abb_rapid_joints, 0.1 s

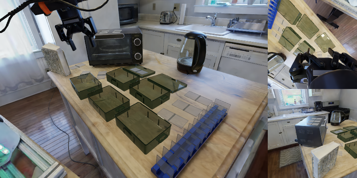R joints -2 -32 -8 -155 -14 130 -26, 384 -91 225, 12 -13 -98, -43 89 -17, 82. Camera 9 -560 384, 71 45 -54, 52 -85 -4
MoveAbsJ [-2.4,-31.8,-8.0,-155.1,-13.9,130.3,-26.0], vmax, fine, tool0;
g_MoveTo 81.8;

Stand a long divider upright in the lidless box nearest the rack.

MoveAbsJ [-3.1,-26.4,-13.0,-152.7,-15.2,133.8,-35.0], vmax, fine, tool0;
g_MoveTo 82.1;
